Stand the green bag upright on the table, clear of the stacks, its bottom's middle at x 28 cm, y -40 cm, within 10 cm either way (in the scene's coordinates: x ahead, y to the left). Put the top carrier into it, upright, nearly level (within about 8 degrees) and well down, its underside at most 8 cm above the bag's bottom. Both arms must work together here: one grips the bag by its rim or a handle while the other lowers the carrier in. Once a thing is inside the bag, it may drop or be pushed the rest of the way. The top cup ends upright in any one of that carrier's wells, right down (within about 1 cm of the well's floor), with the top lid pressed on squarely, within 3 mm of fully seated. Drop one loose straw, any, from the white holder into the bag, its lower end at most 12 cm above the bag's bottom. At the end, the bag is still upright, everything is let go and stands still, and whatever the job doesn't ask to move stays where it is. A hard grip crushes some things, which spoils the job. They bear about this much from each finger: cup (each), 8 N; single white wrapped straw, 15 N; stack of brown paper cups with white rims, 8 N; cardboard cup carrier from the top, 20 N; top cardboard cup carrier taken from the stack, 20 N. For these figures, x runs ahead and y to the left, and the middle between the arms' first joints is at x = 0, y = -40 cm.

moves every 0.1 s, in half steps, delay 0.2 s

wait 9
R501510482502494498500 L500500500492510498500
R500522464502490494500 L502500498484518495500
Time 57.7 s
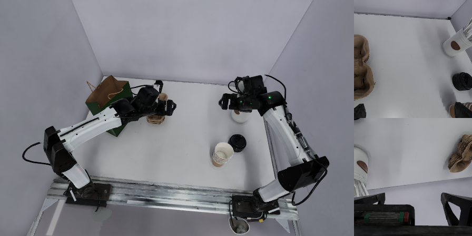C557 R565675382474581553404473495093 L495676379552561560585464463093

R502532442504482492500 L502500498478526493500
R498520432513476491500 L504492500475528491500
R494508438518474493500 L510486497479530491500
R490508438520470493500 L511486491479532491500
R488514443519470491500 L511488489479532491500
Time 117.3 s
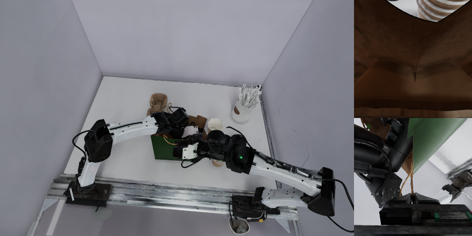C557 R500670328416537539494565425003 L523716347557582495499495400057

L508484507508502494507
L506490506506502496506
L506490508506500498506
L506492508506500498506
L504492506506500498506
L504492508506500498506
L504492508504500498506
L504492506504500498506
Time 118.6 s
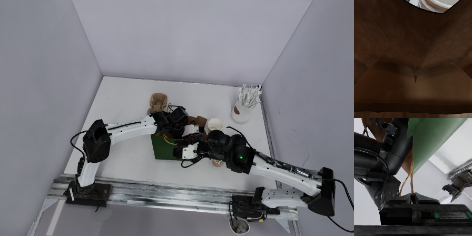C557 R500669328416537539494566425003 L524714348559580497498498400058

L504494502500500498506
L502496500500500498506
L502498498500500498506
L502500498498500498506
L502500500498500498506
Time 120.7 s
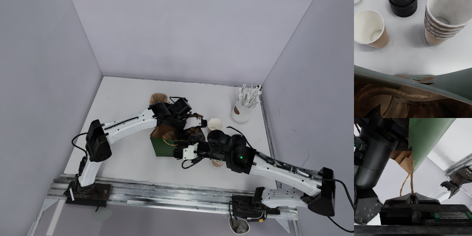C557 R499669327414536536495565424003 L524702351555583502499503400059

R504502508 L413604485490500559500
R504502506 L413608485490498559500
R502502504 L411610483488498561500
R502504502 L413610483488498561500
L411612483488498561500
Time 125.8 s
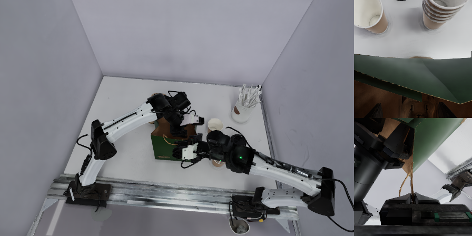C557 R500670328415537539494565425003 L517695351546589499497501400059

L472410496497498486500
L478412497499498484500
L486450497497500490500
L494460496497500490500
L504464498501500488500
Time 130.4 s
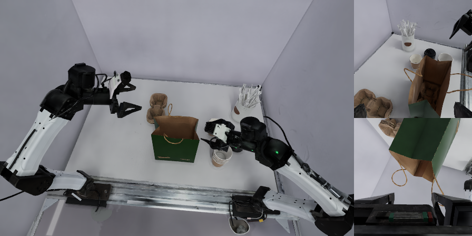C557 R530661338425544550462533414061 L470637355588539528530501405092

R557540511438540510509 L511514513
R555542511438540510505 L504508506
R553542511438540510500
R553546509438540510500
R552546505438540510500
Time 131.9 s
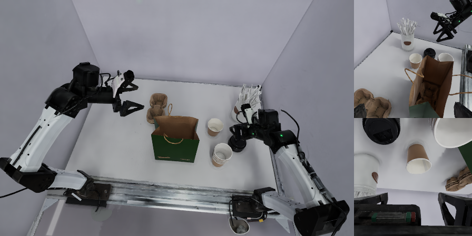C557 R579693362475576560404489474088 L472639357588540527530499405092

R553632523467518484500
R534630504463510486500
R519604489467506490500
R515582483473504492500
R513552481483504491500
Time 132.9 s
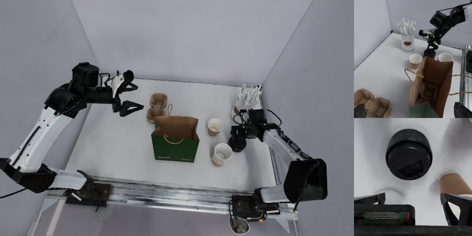C557 R590722370493590543400497491092 L471639357588540527530499405092

R511520479492502494500
R509514485494502494500
R506506492
R504504492
R502504492
R500504492
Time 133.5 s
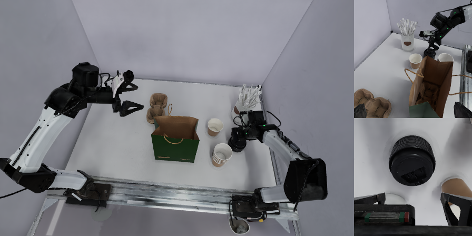C557 R591724368496591542400499492092 L471639357588540527530499405092

R500504494
R500502496
hold
hold
hold
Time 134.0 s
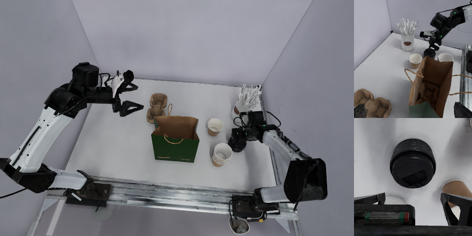C557 R592724367497592540400500492092 L471639357588540527530499405092

hold
R500518498494500500500
R502532496488500501500
R502536494486500501500
R502538494486500499500
R502528494490498501500
R502524496490498501500
R500522496492498500500
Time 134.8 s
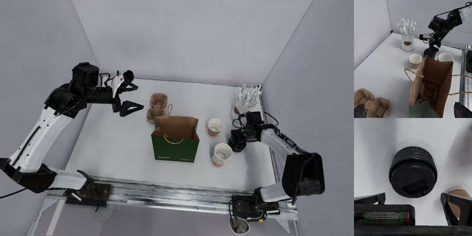C557 R592730366497594534400500492092 L471639357588540527530499405092

R500522496492500500500
R500520496492500500500
R500520496492500500500
R500520496492500500500
R500514498
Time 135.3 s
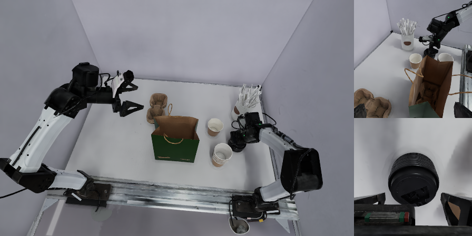C557 R592734365498596529400500492092 L471639357588540527530499405092

R498508500
hold
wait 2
R498502502500500502495
R498500502500500502495
R498500502500498502494
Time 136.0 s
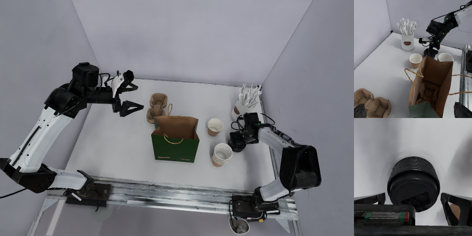C557 R592736365498596526400500492092 L471639357588540527530499405093

R500498502500500500494
R500498502500500500494
R500498502500500500494
R500498502502500500494
R500498502502500500494
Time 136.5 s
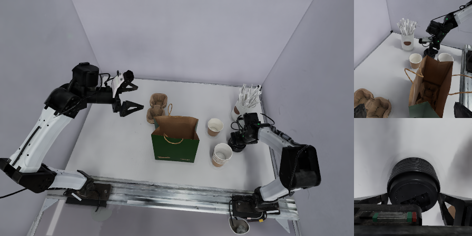C557 R592736364498597526400500492081 L471639357588540527530499405093

R500498502500500500494
R500498502500500500495
R500498502502500500495
R500478508508500502507
R499460512514500501500
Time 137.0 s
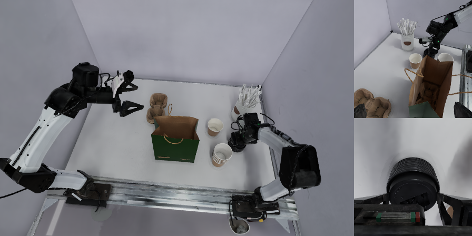C557 R592736364498597526400500492078 L471639357588540527530499405093

R499430516526500502500
R497402520534500504500
R489382525542498505500
R481380525546498505500
R458410533526492502500
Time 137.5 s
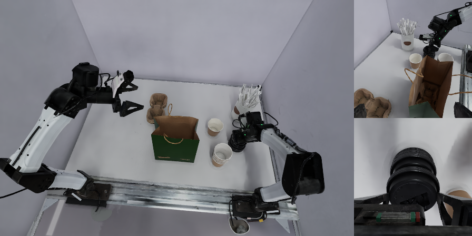C557 R592728367497593536400500493078 L471639357588540527530499405093

R434436542506484500500
R425460545492480496500
R422480541484482495500
R428492528478484493500
R426492529478484493500
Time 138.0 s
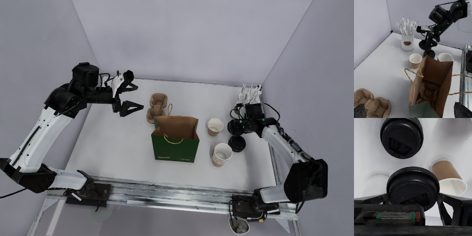C557 R583713375492588546401499484078 L471639357588540527530499405093

R422490531478482493500
R427494524479484491500
R435496518479484491500
R458498505486490493500
R472510498488494495500
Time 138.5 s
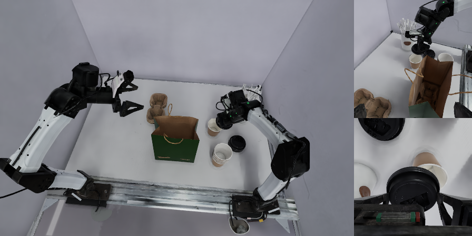C557 R568712383490594534404500472078 L471639357588540527530499405093

R480518493490494497500
R476520501492494496500
R472520506496494498500
R476510503498494498500
R480506501
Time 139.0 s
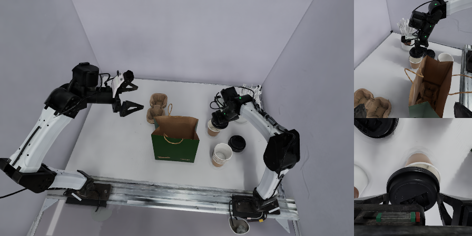C557 R563715384491596526405500468078 L471639357588540527530499405093

R484504503
R486508503
R486514503
R484520503
R486520503
R486518501
R486514501
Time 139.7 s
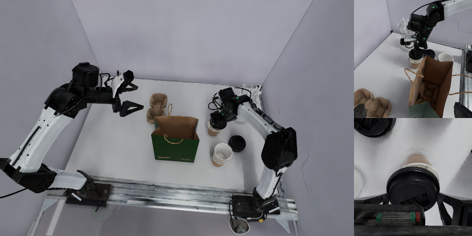C557 R562718385491596525405500467078 L471639357588540527530499405093

R486510499
R488510499
R488510499
R490508499
R494504500
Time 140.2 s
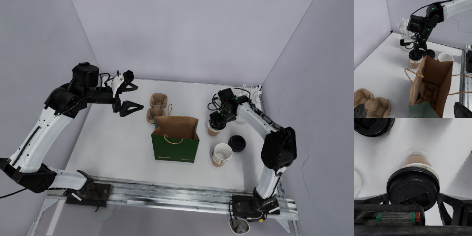C557 R561719385491596525406500467078 L471639357588540527530499405093

hold
hold
hold
hold
R500506498
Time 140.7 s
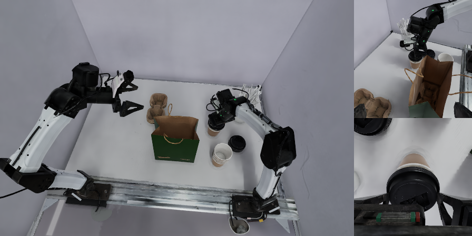C557 R560720385491596525406500466078 L471639357588540527530499405093

R498510496
R498510496
R496506498
hold
hold
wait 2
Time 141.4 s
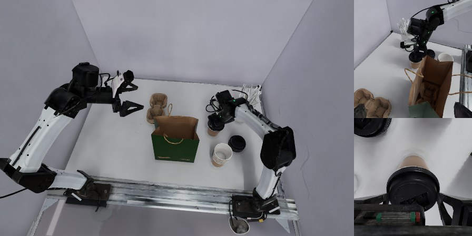C557 R560721384491596525406500465078 L471639357588540527530499405093

hold
R500506500
R500512500
R500512500
R500512500
R500512502
R500510502
R500514500
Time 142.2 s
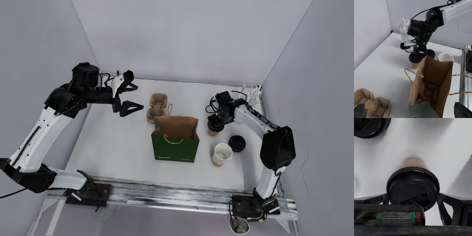C557 R560723384491596525406500466078 L471639357588540527530499405093

R500518498
R502516498
R502514498
R502508498
R502508498
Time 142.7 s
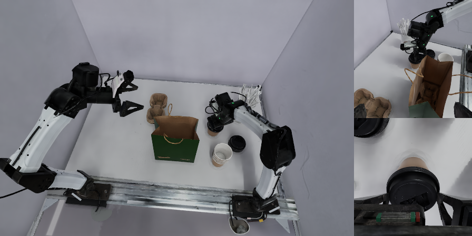C557 R559725384491596526406500466078 L471639357588540527530499405093

R502506498
R502508496
R502506498
R502506498
R502506496
R502506498
R502506498
R502506498
R502506498
R502506498
R502486496504500502500
R500464496508500504500
R499442490512498507500
R497420484517494509500
R494384470521482515500
R488348461527470520500
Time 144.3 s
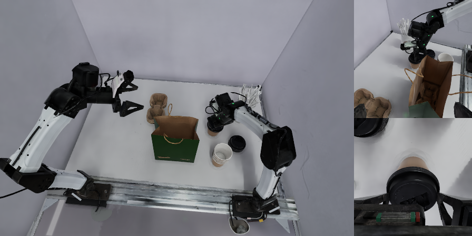C557 R560725384491596527406500466078 L471639357588540527530499405093

R486362471525472519500
R485356457525464522500
R485358445523460523500
R484344431524452525500
R487366445521462521500
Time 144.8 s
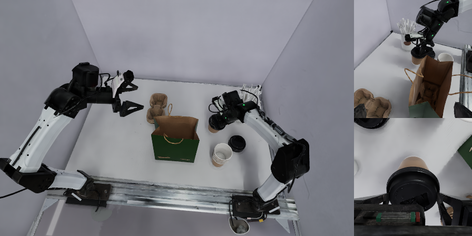C557 R558707379480591535411498455078 L471639357588540527530499405093

R488356443525460522500
R486346443528458524500
R484326433530452528500
R487346447528462524500
R484342437530460526500
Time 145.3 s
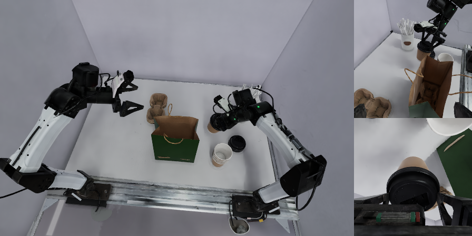C557 R555690369464586536423493437078 L471639357588540527530499405093

R484348427528456524500
R475342423528450526500
R478366435526460524500
R470370432528458526500
R454394435521454521500
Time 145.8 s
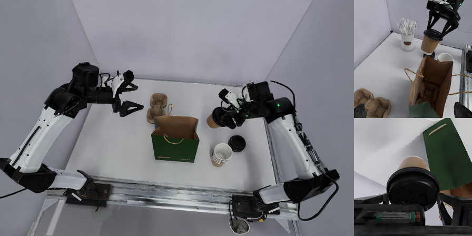C557 R552668362447577536438494422078 L471639357588540527530499405093

R434392438519446517500
R441410451517456515500
R429442456509454509500
R429462458504456506500
R430456464506458506500
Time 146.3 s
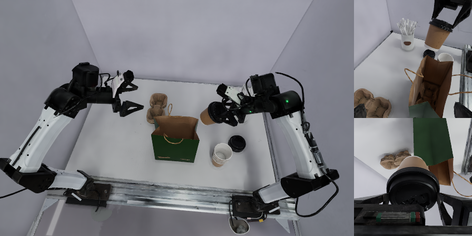C557 R543654356434570528457497410078 L471639357588540527530499405093

R432456466508462507500
R446460467508468507500
R456458467509472509500
R462456468509474511500
R470456470507478512500
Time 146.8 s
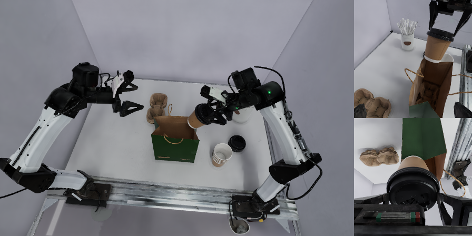C557 R530655355433572514475496403078 L471639357588540527530499405093

R478456469507482512500
R482456469507482512500
R482458467507482512500
R478458469507482512500
R476460469505482512500
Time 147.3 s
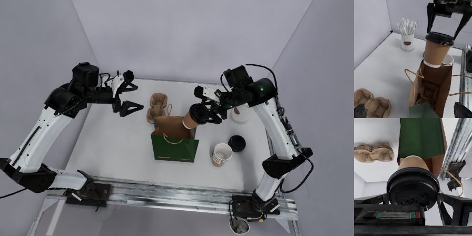C557 R525655355432573510481496402078 L471639357588540527530499405093

R478460469505482512500
R484460469505484512500
R494456468505486512500
R498452468507488514500
R498452468507488514500
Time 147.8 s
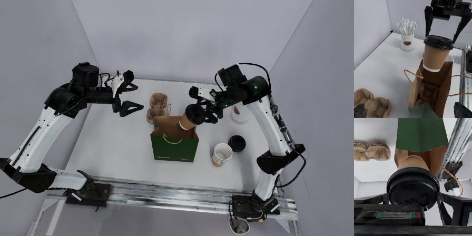C557 R521657355432573506486496401078 L471639357588540527530499405093

R498454468507490514500
R498454470507490514500
R498456472507492512500
R503460476507494510500
R503472482506496508500
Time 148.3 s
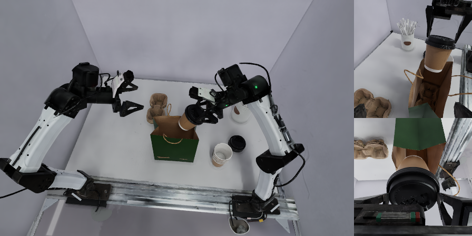C557 R520655354431572505488495401078 L471639357588540527530499405093

R505484488
R504494496
R500504504
R497514512
R495516512
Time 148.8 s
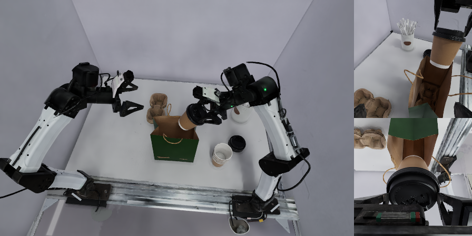C557 R521648350427568505492499400078 L471639357588540527530499405093

R495514512
R495510512
R497508512
R497508510
R498506508
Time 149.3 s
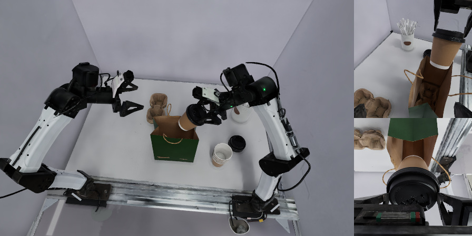C557 R521649350427569505492498400078 L471639357588540527530499405093

R500504504
hold
hold
hold
hold
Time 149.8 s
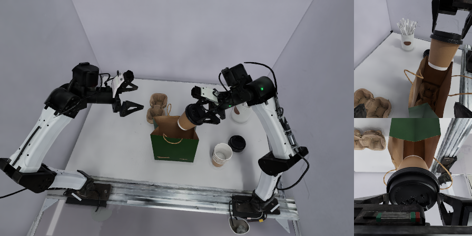C557 R520650351427569505492498400078 L471639357588540527530499405093

hold
R492518502500500492500
R480538503499500486500
R466564504499500478500
R458584507498498472500
R469568510499500478500
R473568514500504472500
